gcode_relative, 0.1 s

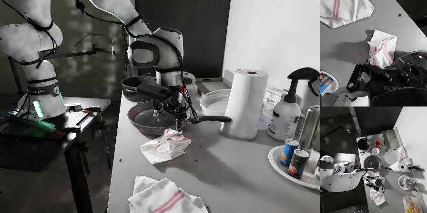R 575 -91 116, 0 0 -100, -82 57 0, 88. Camera 671 -777 503, -17 90 -41, 98 18 -1

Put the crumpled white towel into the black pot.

G91 G1 X0.0 Y0.0 Z0.0 A0.0 B0.0 C0.0 S88.4
